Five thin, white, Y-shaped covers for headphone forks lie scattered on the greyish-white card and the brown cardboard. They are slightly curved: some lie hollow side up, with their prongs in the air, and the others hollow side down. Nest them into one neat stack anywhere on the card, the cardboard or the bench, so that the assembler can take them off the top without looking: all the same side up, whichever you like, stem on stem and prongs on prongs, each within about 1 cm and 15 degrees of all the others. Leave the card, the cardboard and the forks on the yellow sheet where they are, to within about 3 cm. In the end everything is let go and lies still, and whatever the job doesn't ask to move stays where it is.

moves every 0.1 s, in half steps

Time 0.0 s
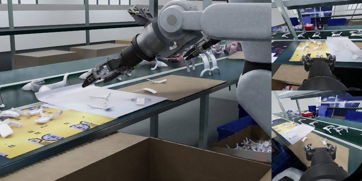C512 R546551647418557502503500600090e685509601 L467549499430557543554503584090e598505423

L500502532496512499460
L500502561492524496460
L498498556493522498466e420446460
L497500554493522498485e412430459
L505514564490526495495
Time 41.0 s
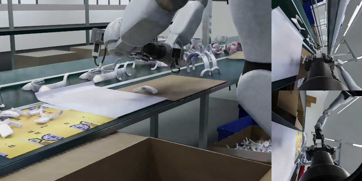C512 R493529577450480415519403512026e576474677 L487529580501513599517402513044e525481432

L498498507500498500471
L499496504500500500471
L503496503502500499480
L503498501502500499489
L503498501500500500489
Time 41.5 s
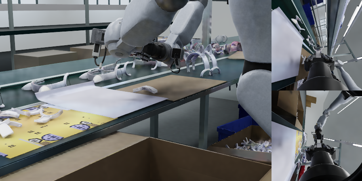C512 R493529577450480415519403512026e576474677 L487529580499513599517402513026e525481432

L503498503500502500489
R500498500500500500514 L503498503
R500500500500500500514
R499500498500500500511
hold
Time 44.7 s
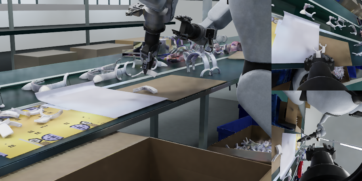C512 R532513615451480415519403512045e634464681 L506556588490587548549462579026e501479463

R515496520 L501518504489500504490
R514498516 L501514504491500503490
R519498517 L500518500488500502490
R515500520 L504516505490500501490
R512498515 L500514500491500503490e496512525
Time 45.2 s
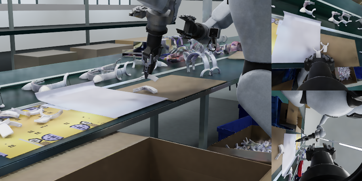C512 R537513619450480416519403512045e639464680 L507560588488591539551472582026e498479473

R510498511 L502510499492500503490e496512520
R510500511 L503510501494500502490
R510500511 L501510502494500502490
R508500510 L503512501494500500490
R508500510 L500510500494500500490
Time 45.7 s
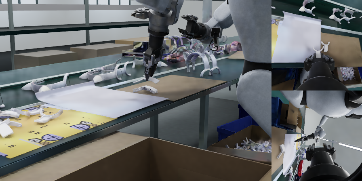C512 R539512622450480416519403512045e641464679 L508563589486593533552479582026e497481478

R506500506 L499506498
R504500505 L497504499
hold
Le497492503
Le497492503
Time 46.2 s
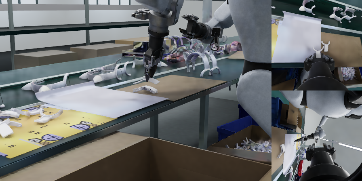C512 R540512622450480416519403512045e642464679 L508563589486594532553480583026e496480480

hold
hold
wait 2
L500502530494500502490
L499502559487500506490
L499498564489502506490
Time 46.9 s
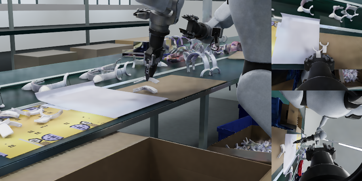C512 R540512622450480416519403512045e642464679 L509564596484595527553485583026e495480491

L496504561489502504490
L493512566487500505490
L496510563489502506490
L492524545487502506490
L492540539484502508490e517498585
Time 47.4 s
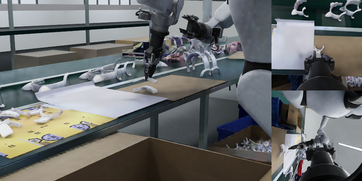C512 R540512622450480416519403512045e642464679 L508568610480597516555497583026e496480513

L497536522489500504490e511500557
L495524504
L493514498
L500512500
L500506500500500500514
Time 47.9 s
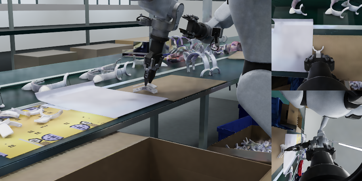C512 R540512622450480416519403512045e642464679 L508572612479597513555501584027e497480519

L502504499500500500508
L500502500500500500505
hold
hold
hold
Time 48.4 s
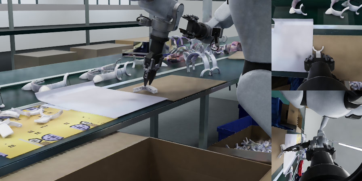C512 R540512622450480416519403512045e642464679 L508572612479597513555501584034e497480519

L504472492500502500510
L508442487500502500510
L504420469503500501508
L503418453
L501444455
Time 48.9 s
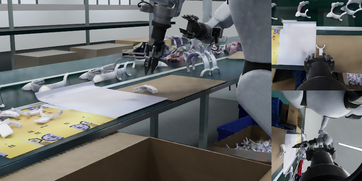C512 R540512622450480416519403512045e642464679 L509559604479597513555501584044e495474512

L502468470
L503484473e493464481
L501486478e495460487
L496488482
L499492484
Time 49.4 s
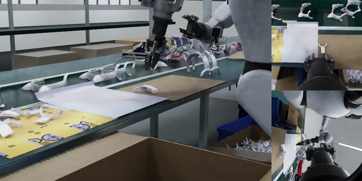C512 R540512622450480416519403512045e642464679 L509555599479597513555501583044e493467507

L499492485
L501490485e499476492
L501490485e499474492
L497492491
L499496496
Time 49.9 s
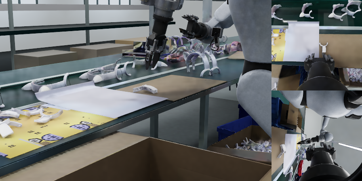C512 R540512622450480416519403512045e642464679 L509554596479597513555501583044e493464505

hold
hold
hold
hold
hold
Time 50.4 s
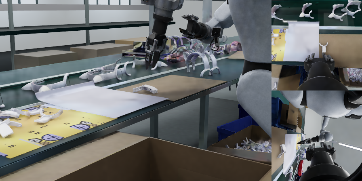C512 R540512622450480416519403512045e642464679 L509553596479597513555501583044e493464505

hold
hold
hold
hold
hold
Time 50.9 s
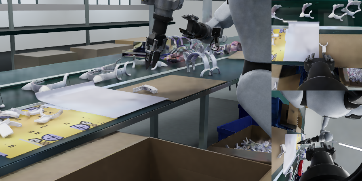C512 R540512622450480416519403512045e642464679 L509553596479597513555501584044e493464504

hold
hold
hold
hold
hold
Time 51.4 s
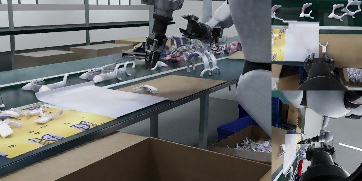C512 R540512622450480416519403512045e642464679 L509553596479597513555501584044e493464504

done
